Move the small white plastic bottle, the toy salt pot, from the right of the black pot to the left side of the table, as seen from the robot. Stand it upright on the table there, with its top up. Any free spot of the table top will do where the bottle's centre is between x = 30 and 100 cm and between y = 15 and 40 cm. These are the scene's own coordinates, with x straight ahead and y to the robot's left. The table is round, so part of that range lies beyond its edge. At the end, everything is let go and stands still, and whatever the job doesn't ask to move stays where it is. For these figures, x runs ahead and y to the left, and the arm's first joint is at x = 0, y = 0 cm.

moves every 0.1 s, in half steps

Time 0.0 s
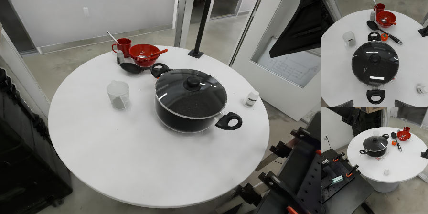C547 R560533317453567557577500564074

R511510505500504500500
R521520510500506500500
R544544520500512500500
R563576524496518496500
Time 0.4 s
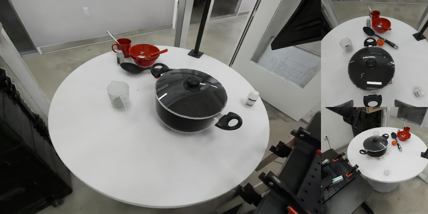C547 R563532321454562563581500559074

R585614528489522491500
R594632533489524491500
R604642538489526491500
R604642536489526493500
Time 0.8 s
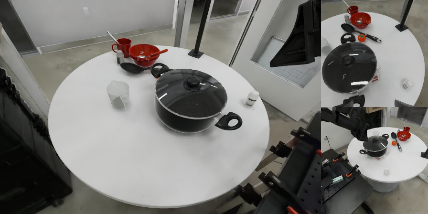C547 R578547331466561571590500544074

R602646537487526493500
R598658535483526494500
R594670533481526494500
R589670530481526494500
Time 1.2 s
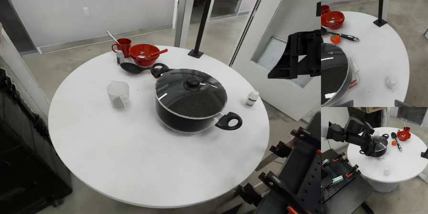C547 R594565343479559578597500526074

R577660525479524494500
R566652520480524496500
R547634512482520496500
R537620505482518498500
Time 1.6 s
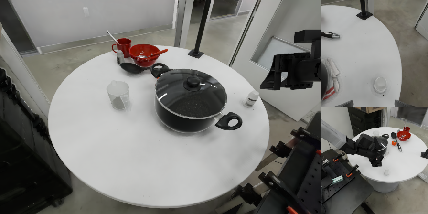C547 R602582353488560579599499515074

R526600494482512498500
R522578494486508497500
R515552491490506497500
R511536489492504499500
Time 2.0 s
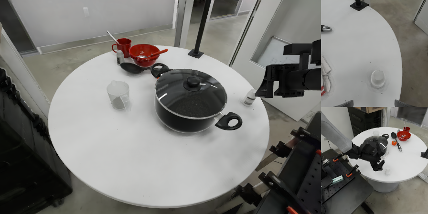C547 R604591354490563577599500513074

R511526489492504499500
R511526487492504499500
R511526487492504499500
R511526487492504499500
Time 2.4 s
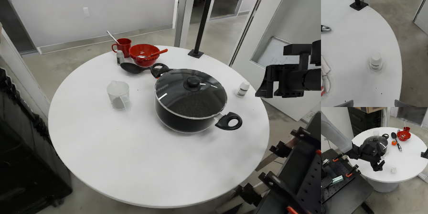C547 R604592354491564577599500512074

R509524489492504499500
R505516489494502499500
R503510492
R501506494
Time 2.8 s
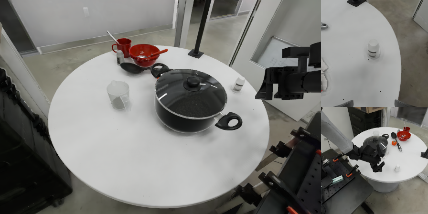C547 R605593353492565575599500511074

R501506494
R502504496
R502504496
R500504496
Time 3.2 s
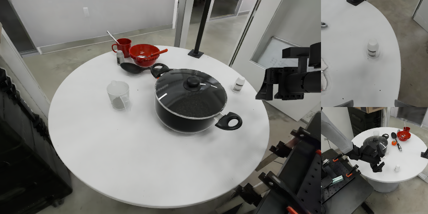C547 R605594353492566575599499511074

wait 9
R497502510
R496500522
R491496553
R486482588
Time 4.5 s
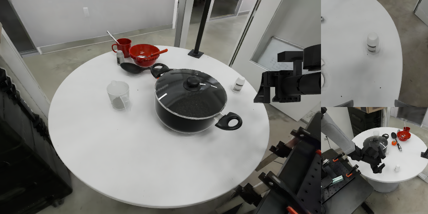C547 R605598354493569572599499511074

R481468616510498501500
R479466622510498501500
R482470608510498501500
R483474594508498501500
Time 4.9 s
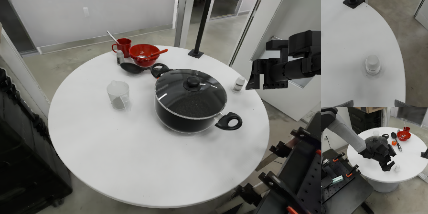C547 R604596370492568573599499511074

R485476572506498501500
R488478559508498501500
R490476543508500501500
R491478531506500501500
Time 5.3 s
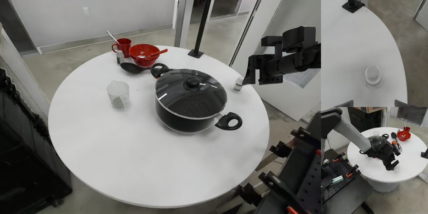C547 R603596376492568573599499511074

R492478525
R492478523506498501500
R492480523506498499500
R492480523506498499500
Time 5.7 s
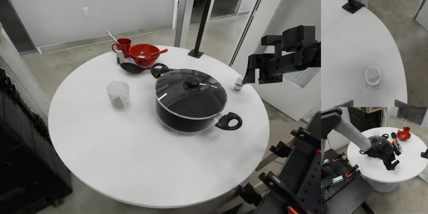C547 R603595377492567573599499511074

R492482519
R493490511
R494496503
R496500500
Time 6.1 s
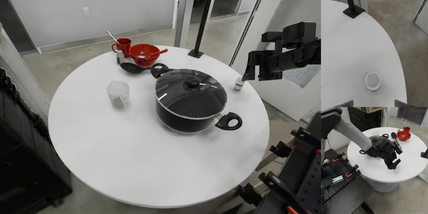C547 R602594379492566575599499511074

R496500500
hold
hold
hold
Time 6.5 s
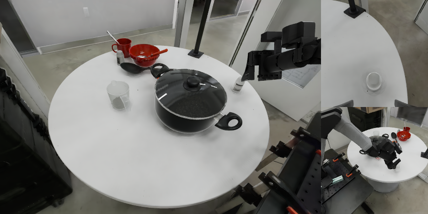C547 R602594379492566575599499511074

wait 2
R499512510
R496522522
R491542537
R489554549
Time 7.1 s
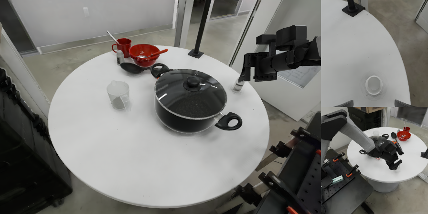C547 R601599383492567574599499511074

R489558551
R492556547
R494546539
R495536535
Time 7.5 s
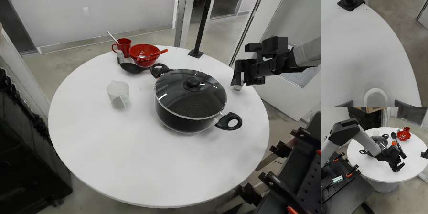C547 R600609390492567573599499511074

R496524526
R496516520
R497506512504500502495
R499500508504500502495
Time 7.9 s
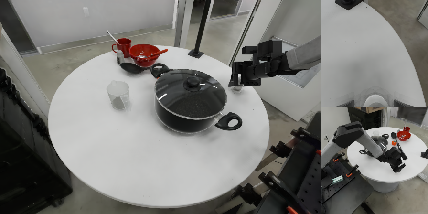C547 R600612393492567574599499511069

R498498504502500502495
hold
hold
hold
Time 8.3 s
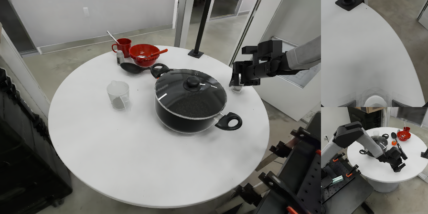C547 R600612393492566574599499511064

hold
hold
hold
R500502500500500502495
R500500500500500500495
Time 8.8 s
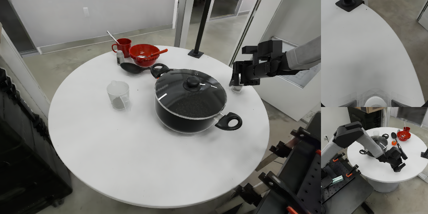C547 R599612393492566575599499511059

R500500500500500500493
R502500500500500500493
R500500498500500500493
R500502498500500500493
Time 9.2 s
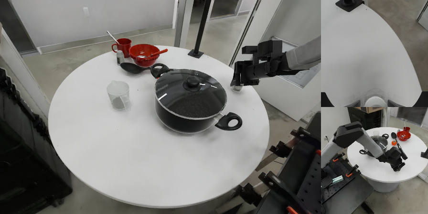C547 R599612394492566575599499511047

R502500500500500500493
R502502498500500500493
R502502498500500500493
R502502498498500500495
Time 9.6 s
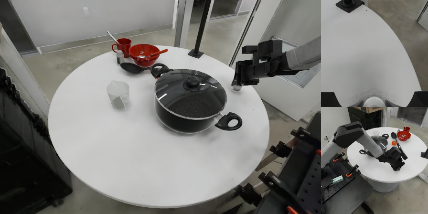C547 R599612394492566575599499511038

R502502498498500500493
R502502498498500500495
R502502498498500500495
R502502498498500500507
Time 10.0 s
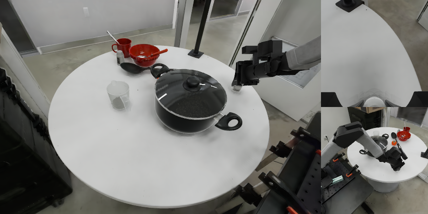C547 R599612394492566575599499511037

hold
hold
R500488498
R500474498
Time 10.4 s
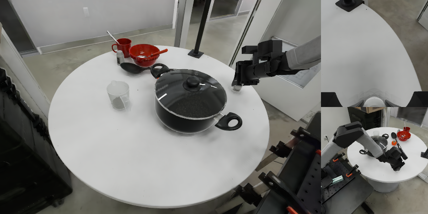C547 R599612393492566574599499511037

R496442496
R493412495502498500500
R475366492508490501500
R459326492514480503500
